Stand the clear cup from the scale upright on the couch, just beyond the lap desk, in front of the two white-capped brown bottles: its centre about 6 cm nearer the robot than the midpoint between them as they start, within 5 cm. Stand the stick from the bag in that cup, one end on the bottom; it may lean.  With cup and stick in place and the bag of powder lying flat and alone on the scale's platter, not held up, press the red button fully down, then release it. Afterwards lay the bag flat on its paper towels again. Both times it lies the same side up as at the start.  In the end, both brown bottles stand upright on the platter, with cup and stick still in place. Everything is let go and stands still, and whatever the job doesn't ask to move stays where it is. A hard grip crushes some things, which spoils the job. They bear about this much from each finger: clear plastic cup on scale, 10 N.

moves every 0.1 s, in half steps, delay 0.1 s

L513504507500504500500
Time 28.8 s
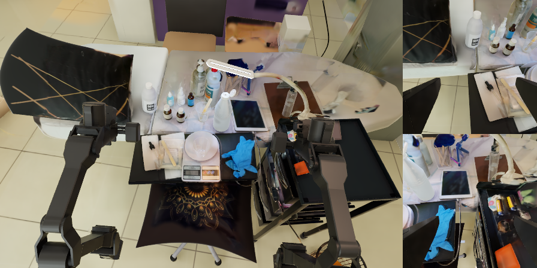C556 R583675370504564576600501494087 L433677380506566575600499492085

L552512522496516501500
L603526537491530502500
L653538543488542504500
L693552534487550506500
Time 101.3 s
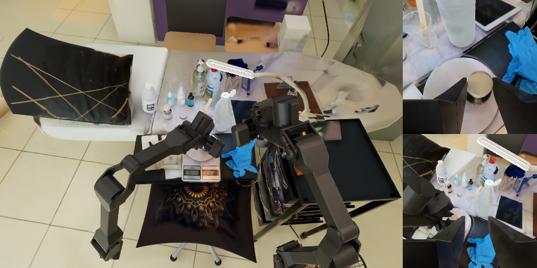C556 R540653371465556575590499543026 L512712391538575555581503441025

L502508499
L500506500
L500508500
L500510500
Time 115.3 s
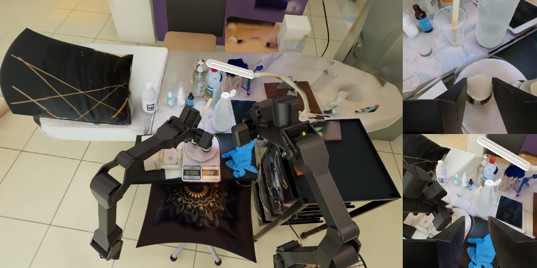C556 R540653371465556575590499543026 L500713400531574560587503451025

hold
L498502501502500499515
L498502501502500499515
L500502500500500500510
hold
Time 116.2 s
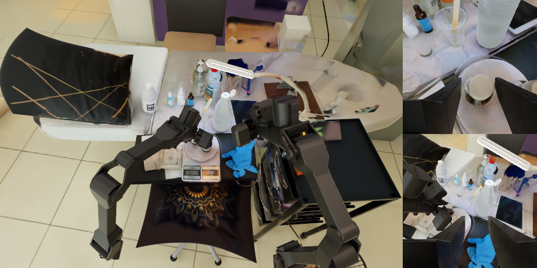C556 R540653371465556575590499543026 L499713401531574560587502451038

L499448498
L481424474500500500516
L465418451500500500516
L455420439500500500522
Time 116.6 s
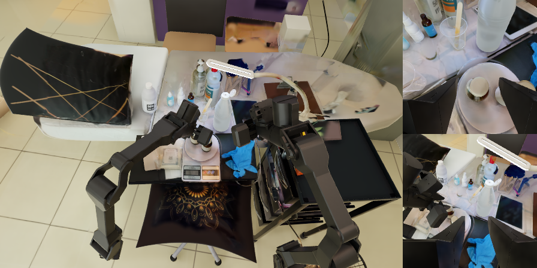C556 R540653371465556575590499543026 L497703398531574560587502451051

L457420437500500500514
L474452462500500500509
L490482488
hold
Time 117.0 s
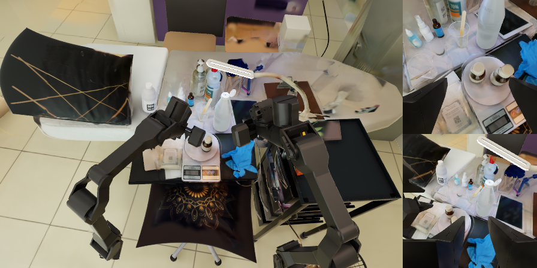C556 R540653371465556575590499543026 L491689388532574560587502451069

hold
hold
hold
hold
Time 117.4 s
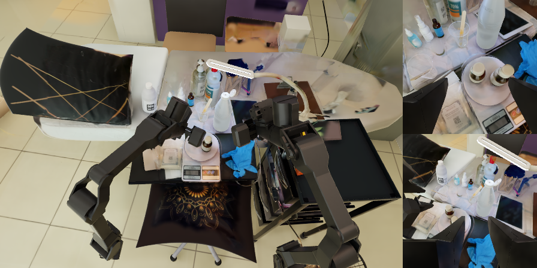C556 R540653371465556575590499543026 L491690388532574560587502451069

hold
hold
hold
hold
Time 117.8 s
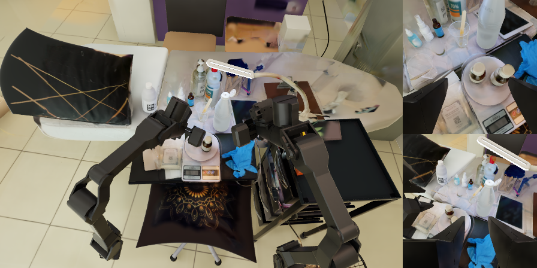C556 R540653371465556575590499543026 L491690388531574560587502451069

hold
hold
hold
hold
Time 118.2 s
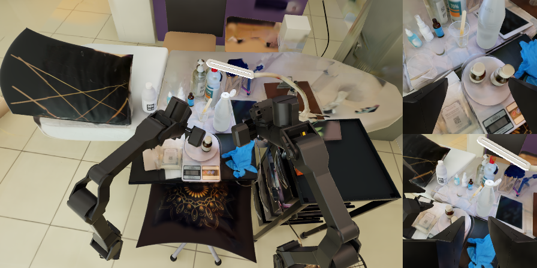C556 R540653371465556575590499543026 L491690388531574560587502451069

done
